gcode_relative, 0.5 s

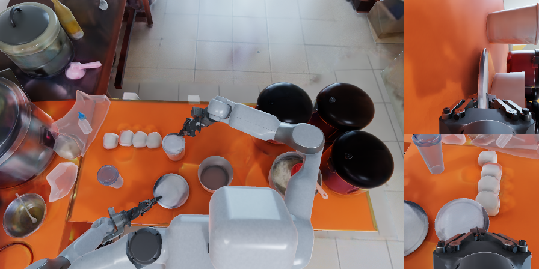R 491 179 163, -8 61 -79, 99 12 0, 0. L 208 265 38, 57 -75 -34, 21 -27 94, 18. Camera 4 50 1290, 40 1 -92, 3 -100 0

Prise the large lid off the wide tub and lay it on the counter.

T2 G91 G1 X-11.7 Y15.8 Z-13.8 A12.3 B9.2 C1.2 S29.8
